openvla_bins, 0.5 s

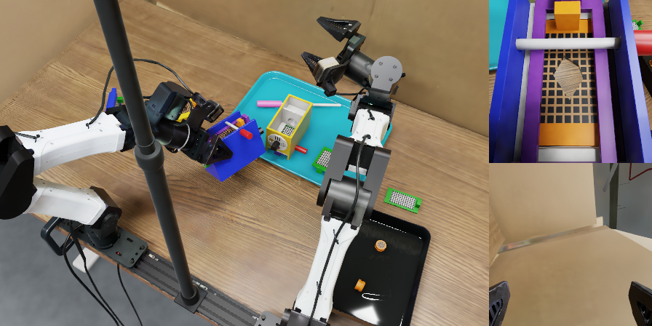R 149 -264 1037, -79 -58 19, 24 -58 -78, 90. L -59 -34 1114, 72 22 65, 56 36 -74, 70. Camera 1067, -1 -56 -83

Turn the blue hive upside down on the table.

128 128 127 128 128 128 255 127 171 135 176 111 159 84
